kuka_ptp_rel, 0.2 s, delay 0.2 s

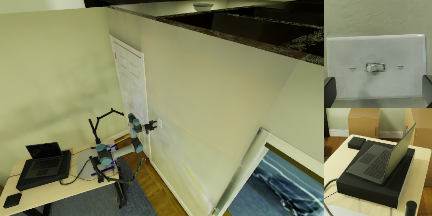R joints -162 -189 96 93 -81 -90, -706 -45 312, -99 -15 0, 0 0 -100, 85. Camera -422 1311 1686, -20 -75 -63, -97 26 0

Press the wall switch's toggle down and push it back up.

PTP_REL {A1 -0.04, A2 0.03, A3 -0.05, A4 0.02, A5 -0.04, A6 0.00}
